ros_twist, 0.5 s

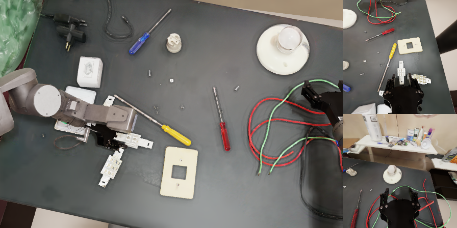R 465 -280 153, 79 13 -60, 15 -99 -1, 70. L 309 156 66, -6 -56 -82, -99 11 0, 47. Camera 149 21 986, 24 3 -97, 14 -99 0

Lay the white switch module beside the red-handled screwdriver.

right_twist: {linear: {x: 0.000, y: 0.000, z: 0.000}, angular: {x: 0.00, y: 0.00, z: 0.00}}
right_gripper: {position: 0.070}
left_twist: {linear: {x: 0.002, y: -0.015, z: -0.024}, angular: {x: -0.02, y: -0.01, z: -0.03}}
left_gripper: {position: 0.046}
